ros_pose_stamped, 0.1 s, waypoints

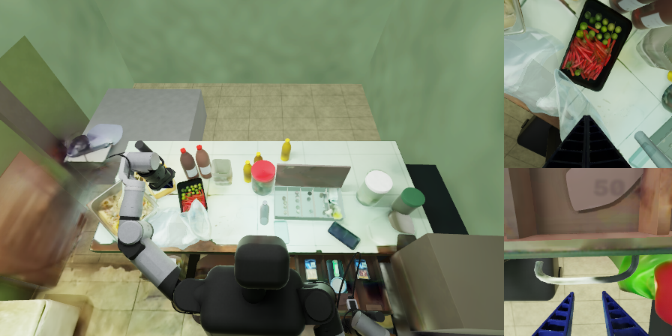R -40 -443 -63, 17 1 -99, 2 -100 0, 31. L 473 403 330, 22 -7 -97, 69 -70 21, 2. Camera -116 -18 1337, 57 3 -82, 3 -100 -2
right_pose: {position: {x: -0.0403, y: -0.4429, z: -0.0628}, orientation: {x: -0.996, y: -0.012, z: -0.086, w: 0.002}}
right_gripper: {position: 0.0309}
left_pose: {position: {x: 0.4731, y: 0.4031, z: 0.3298}, orientation: {x: 0.916, y: 0.383, z: 0.091, w: 0.074}}
left_gripper: {position: 0.0023}

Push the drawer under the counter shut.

right_pose: {position: {x: -0.0265, y: -0.4423, z: -0.0712}, orientation: {x: -0.996, y: -0.012, z: -0.088, w: 0.004}}
right_gripper: {position: 0.0301}
left_pose: {position: {x: 0.4729, y: 0.4039, z: 0.3298}, orientation: {x: 0.915, y: 0.386, z: 0.092, w: 0.077}}
left_gripper: {position: 0.0029}
